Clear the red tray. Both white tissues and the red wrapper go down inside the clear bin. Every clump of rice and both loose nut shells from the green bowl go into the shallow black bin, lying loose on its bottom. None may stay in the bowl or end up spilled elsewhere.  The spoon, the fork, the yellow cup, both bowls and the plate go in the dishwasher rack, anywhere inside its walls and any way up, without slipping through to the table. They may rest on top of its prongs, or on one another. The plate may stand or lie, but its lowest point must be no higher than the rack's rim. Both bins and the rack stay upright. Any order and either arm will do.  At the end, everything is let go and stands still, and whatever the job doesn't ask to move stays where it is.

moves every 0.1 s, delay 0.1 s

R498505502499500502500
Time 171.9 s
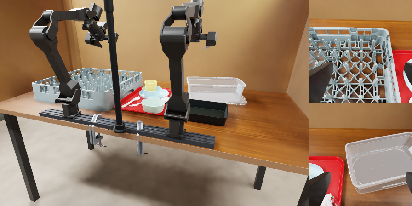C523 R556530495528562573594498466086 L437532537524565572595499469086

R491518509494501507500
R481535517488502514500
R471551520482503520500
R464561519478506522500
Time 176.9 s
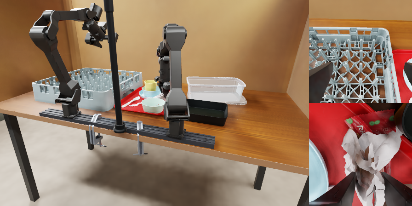C523 R518593496500600498530498405029 L437532537524565572595499468086

R501484500500500500492
R501484500501500500492
R501489501501500500492
R500495501501500500494
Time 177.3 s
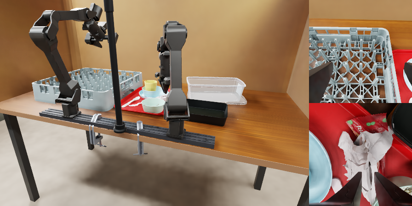C523 R519587495500600497530497405011 L437532537524565572595499468086

R500499501500500500495
R500499500500500500495
hold
hold
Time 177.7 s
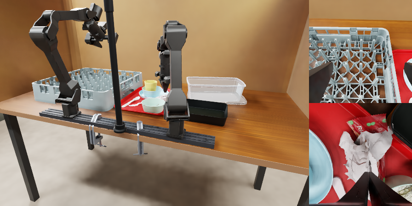C523 R519587495500600497530497405000 L437532537524565572595499468086

hold
hold
hold
hold
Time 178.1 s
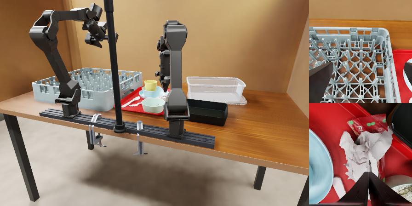C523 R519587495500600497530497405000 L437532537524565572595499468086

hold
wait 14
R497502502497500499540
R494503503494500498540
R491503504493499498540
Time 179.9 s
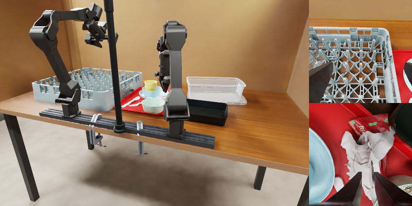C523 R518587496501600495531495405024 L437532537524565572595499468086

R492503503493500498530
R492502503493500497516
R492503503493500497500
R496507501496500498500
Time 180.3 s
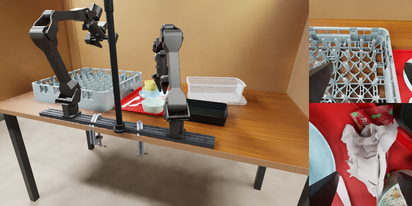C523 R515588498504599487531486406067 L437532537524565572595499468086

R499512499
R501515498
R501516499
R501512499
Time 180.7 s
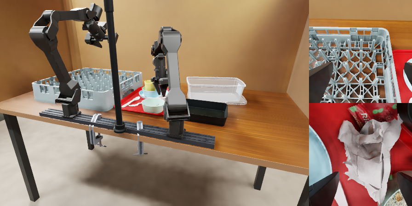C523 R514593497505598483531482407066 L437532537524565572595499468086

R500512498
R501513498
R501514498
R501513498
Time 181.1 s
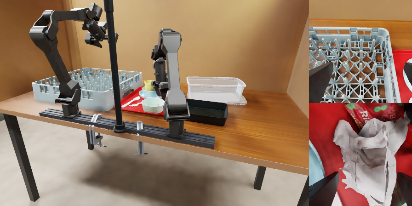C523 R514598496505598482530482407066 L437532537524565572595499468086

R500511498
R500508499
R500503500
hold
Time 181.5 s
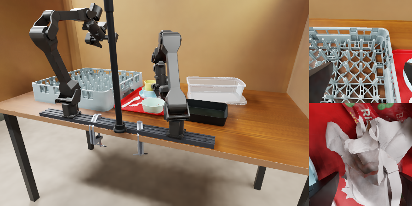C523 R514602496505598483530482406066 L437532537524565572595499468086

R500500500500500500495
R500500500500500500495
R500500500500500500492
R500500500500500500492
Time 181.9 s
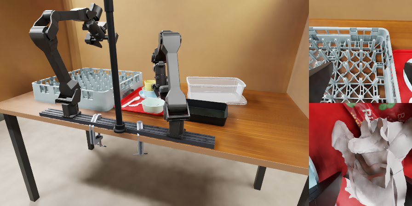C523 R514602496505598483530482406059 L437532537524565572595499468086

R500500500500500500492
R500500500500500500492
R501500500500500500492
R500500500500500500492
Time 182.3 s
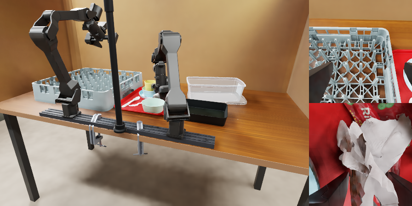C523 R514602496505598483530482406044 L437532537524565572595499468086

R500500500500500500495
R500500500500500500492
R502494500500500500492
R503489500500500500495
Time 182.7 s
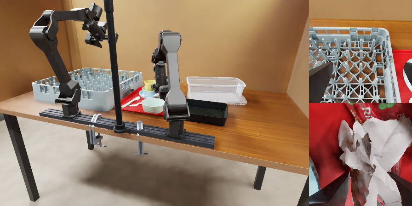C523 R514602496505598483530482406041 L437532537524565572595499468086

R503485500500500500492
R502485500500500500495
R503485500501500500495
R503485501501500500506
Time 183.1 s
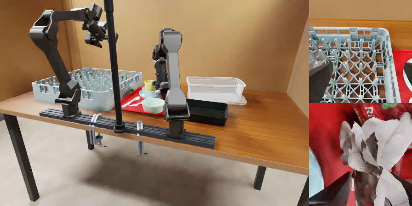C523 R516596495505598483530482406034 L437532537524565572595499468086

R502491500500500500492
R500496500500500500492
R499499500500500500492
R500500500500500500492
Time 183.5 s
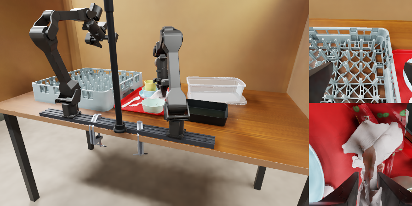C523 R517593495506598482530482406022 L437532537524565572595499468086

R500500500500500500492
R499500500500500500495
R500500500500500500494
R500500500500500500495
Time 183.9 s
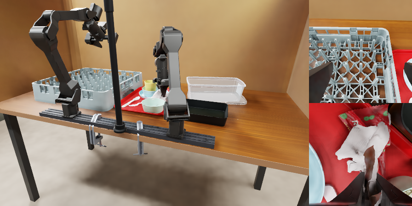C523 R517593495506598482530482406008 L437532537524565572595499468086

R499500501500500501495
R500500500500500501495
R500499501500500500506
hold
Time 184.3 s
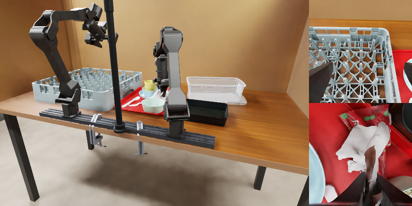C523 R516593495505598483530482406006 L437532537524565572595499468086

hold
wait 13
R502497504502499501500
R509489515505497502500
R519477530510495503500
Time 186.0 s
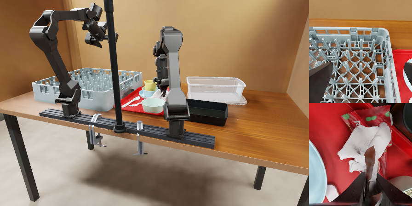C523 R517592497505599484531483406006 L437532537524565572595499468086

R528464540515492503500
R538454545518490501500
R546445545520489498500
R553439540521489496500
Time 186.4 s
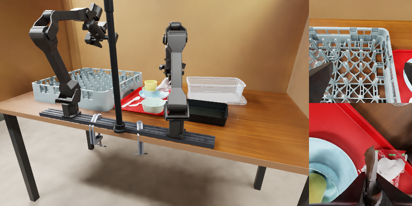C523 R530577513503600505542504409006 L437532537524565572595499468086

R555438531520489494500
R553440521518490491500
R546447512515492490500
R535459506511494492500
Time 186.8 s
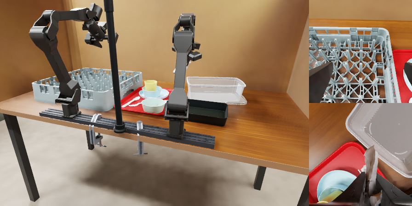C523 R551554524509594532556522420006 L437532537524565572595499468086

R522475502506496495500
R509490501502498498500
hold
hold
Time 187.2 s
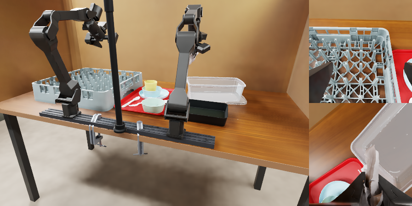C523 R559545525513591540561524425006 L437532537524565572595499468086

hold
hold
R503504501500499499500
R514514505498496497500
R527527510495492495500
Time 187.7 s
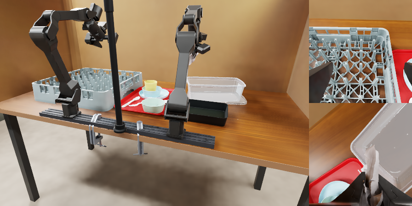C523 R560546526513591540562524425006 L437532537524565572595499468086

R540538511493488493500
R548548510492486492500
R551552506492485492500
R550553502492485493500
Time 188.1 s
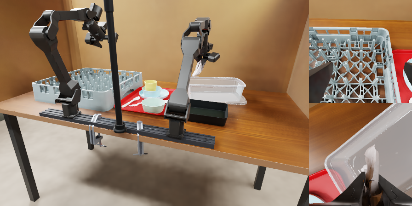C523 R576562530515593533575511435006 L437532537524565572595499468086

R544549499492486494500
R535538497494489496500
R521525497496493498500
R509510499498497499500
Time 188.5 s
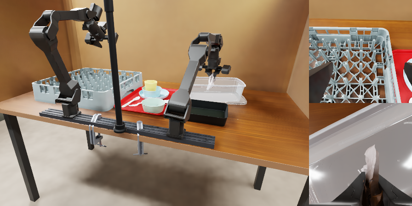C523 R592580529516595527586500449006 L437532537524565572595499468086

R502501500
hold
hold
hold
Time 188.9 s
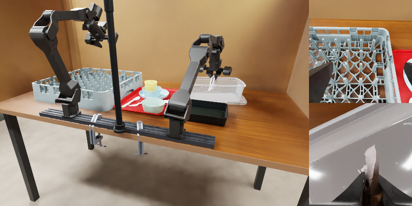C523 R593581529515595526587500450006 L437532537524565572595499468086

R500506500
R500512500499500501500
R500515500
R500512500498500501500
R499511500
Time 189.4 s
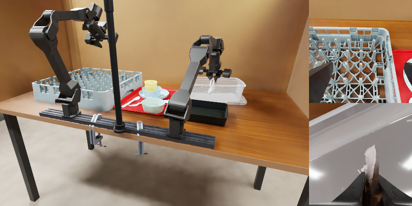C523 R593585529515596525587500450006 L437532537524565572595499468086

R500510500498500501500
R500510499
R500508500
R500507500
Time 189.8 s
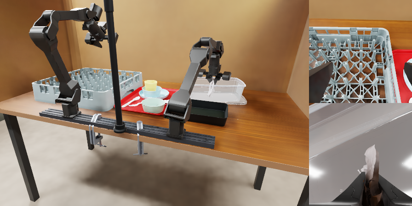C523 R592589529513596523587500450006 L437532537524565572595499468086

R500506500499500501500
R500507499
R500505500
R500505499
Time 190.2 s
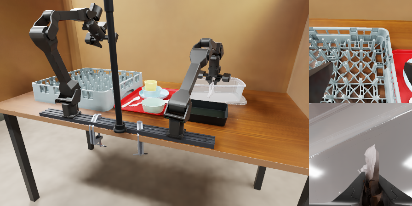C523 R593592529513597522587500450006 L437532537524565572595499468086

R500506499499500501500
R499507499
R499505500
R499505499498500500540
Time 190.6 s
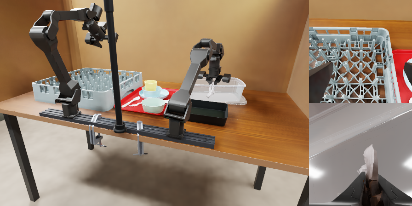C523 R593592529513597523587500450006 L437532537524565572595499468086

R499503499499500500540
R499503499499500501540
R500501500500500500522
R500499501500500500508
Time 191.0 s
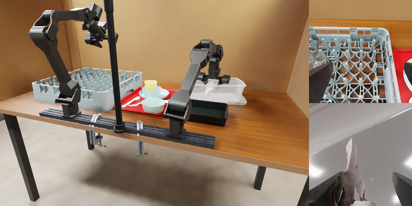C523 R592594528512597521587500450059 L437532537524565572595499468086

hold
R500494500
R500490500
R501492500
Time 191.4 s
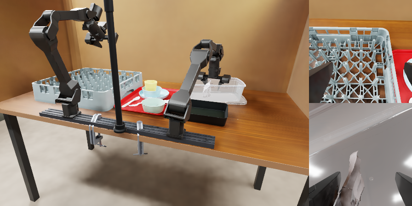C523 R593593528512597521587500450063 L437532537524565572595499468086

R500498500
hold
hold
R502495496500502500500
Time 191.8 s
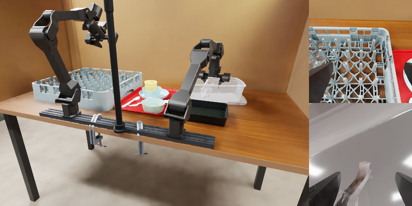C523 R593591528512597521587500450063 L437532537524565572595499468086

R507483484500507501500
R513466468501514502500
R517452450502520502500
R515444436502524503500
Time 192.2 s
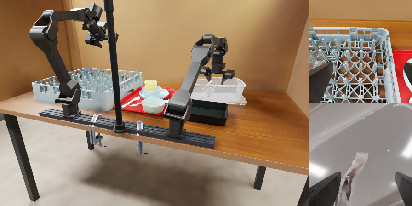C523 R596582520513597520580502440063 L437532537524565572595499468086

R511441425502527504500
R503442418503529504500
R494447416503529504500
R486455419503528503500
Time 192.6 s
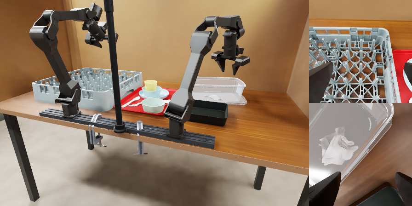C523 R600558490517597518551507415063 L437532537524565572595499468086

R480464427502526503500
R478474440502522503500
R481482455502517502500
R487490473501511501500
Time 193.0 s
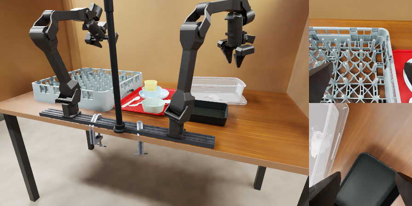C523 R592544463519597515520511403063 L437532537524565572595499468086

R494496489500504500500
R499500498
R500500500
hold
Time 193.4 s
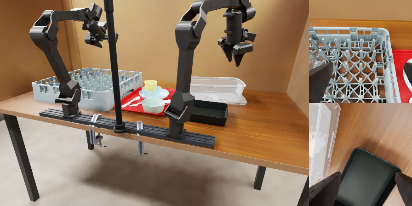C523 R590542458520597514513512402063 L437532537524565572595499468086

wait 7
L503501500499501500500
L511506498497504502500
L522512496495507504500
L534518493492511507500
L543524488490514510500
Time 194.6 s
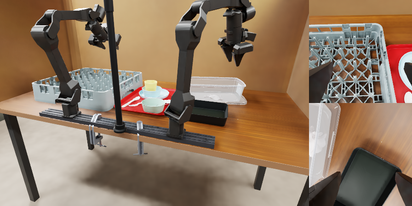C523 R590541458520597514513512402063 L444535536527569567592501462086

L551528482489517512500
L556533474488520514500
L560535466488523517500
L559537457488524520500
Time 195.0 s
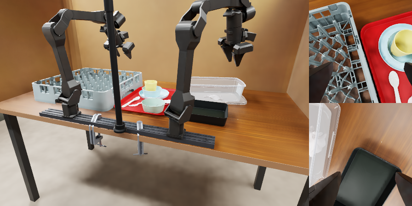C523 R590542458520597514513512402063 L465547528528583547579508439086

L558538448490526521500
L553539441492527522500
L547538435494528523500
L539537432496528523500
